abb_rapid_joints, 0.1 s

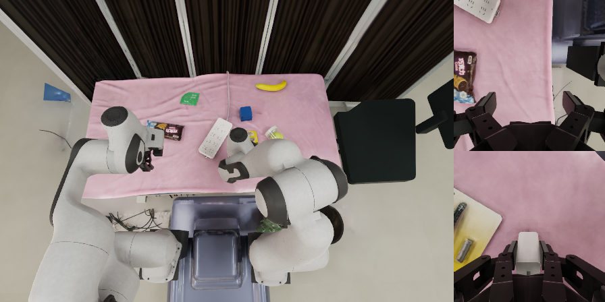R joints 5 15 15 -147 -13 161 125, 413 -81 44, 0 0 -100, -67 75 0, 29. L joints 1 -40 1 -153 -1 113 44, 334 252 315, 0 -1 -100, -100 -3 0, 85. Camera 48 -40 1188, 34 0 -94, 3 -100 1
T_ROB_R: MoveAbsJ [4.7,14.9,15.4,-147.1,-12.6,161.2,124.7], vmax, fine, tool0;
T_ROB_R: g_MoveTo 29.2;
T_ROB_L: MoveAbsJ [0.6,-39.6,0.6,-152.9,-0.5,113.0,44.4], vmax, fine, tool0;
T_ROB_L: g_MoveTo 84.9;

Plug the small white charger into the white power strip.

T_ROB_R: MoveAbsJ [4.5,14.4,15.7,-147.4,-12.3,160.9,124.4], vmax, fine, tool0;
T_ROB_R: g_MoveTo 0.2;
